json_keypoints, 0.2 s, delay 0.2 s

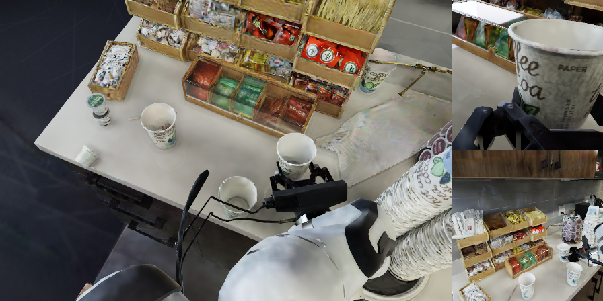R 596 -52 86, 77 56 -29, 60 -80 5, 71. Camera 196 -82 848, 41 22 -88, 46 -89 0
{"arm": {"points": [503.2, -119.4, 121.2, 568.8, -15.5, 83.9, 623.4, -88.2, 88.9]}}

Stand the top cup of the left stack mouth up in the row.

{"arm": {"points": [487.2, -115.9, 105.5, 557.0, -11.6, 78.4, 609.0, -86.3, 78.1]}}
